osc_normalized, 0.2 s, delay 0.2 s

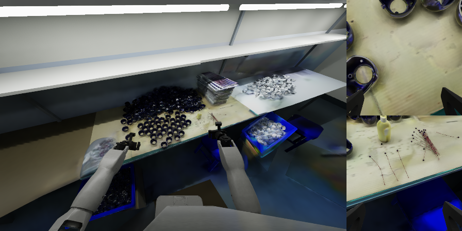R 600 -292 197, 79 -9 -60, -1 -99 13, 89. L 528 409 81, 49 -6 -87, -13 -99 -1, 89. Base. Camera 157 62 913, 65 0 -76, 0 -100 0

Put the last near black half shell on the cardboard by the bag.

[0.000, 0.000, 0.000, 0.000, 0.000, 0.000, -0.98, 0.021, -0.159, -0.021, 0.022, 0.005, 0.010, -1.00, 0.000, 0.000, 0.000]
